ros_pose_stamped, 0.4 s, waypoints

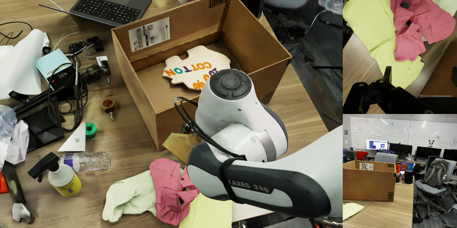R 387 221 239, 5 4 -100, 80 59 6, 87. Camera 93 372 996, 50 -11 -86, -23 -97 0
pose: {position: {x: 0.3868, y: 0.2207, z: 0.2391}, orientation: {x: 0.450, y: 0.893, z: 0.028, w: 0.015}}
gripper: {position: 0.0873}

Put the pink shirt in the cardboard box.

pose: {position: {x: 0.3694, y: 0.2430, z: 0.0789}, orientation: {x: 0.459, y: 0.868, z: 0.181, w: -0.049}}
gripper: {position: 0.0875}
